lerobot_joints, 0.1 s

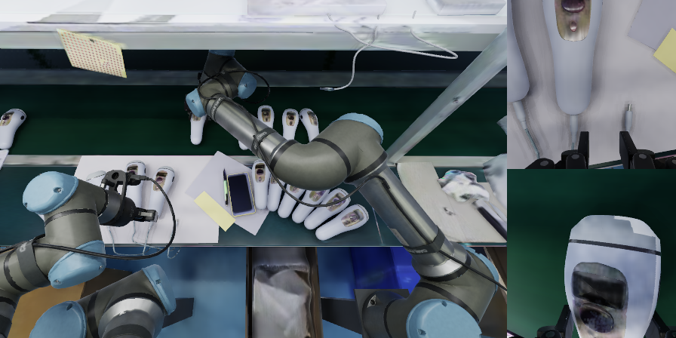R joints -48 -159 -28 -74 117 42, 694 224 46, -17 41 -89, -1 -91 -42, 61. L joints -64 -51 -151 -65 79 31, 271 313 94, 15 -16 -98, -10 -98 14, 30. Camera 77 4 757, 48 -1 -88, 0 -100 1
{"right_j1.pos": -47.7, "right_j2.pos": -158.8, "right_j3.pos": -28.1, "right_j4.pos": -73.8, "right_j5.pos": 116.5, "right_j6.pos": 42.1, "right_grip.pos": 70, "left_j1.pos": -63.6, "left_j2.pos": -50.7, "left_j3.pos": -150.6, "left_j4.pos": -65.4, "left_j5.pos": 79.4, "left_j6.pos": 31.0, "left_grip.pos": 35}

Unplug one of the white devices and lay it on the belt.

{"right_j1.pos": -47.8, "right_j2.pos": -159.1, "right_j3.pos": -29.0, "right_j4.pos": -72.7, "right_j5.pos": 116.5, "right_j6.pos": 42.0, "right_grip.pos": 24, "left_j1.pos": -63.6, "left_j2.pos": -50.7, "left_j3.pos": -150.6, "left_j4.pos": -65.4, "left_j5.pos": 79.4, "left_j6.pos": 31.0, "left_grip.pos": 34}
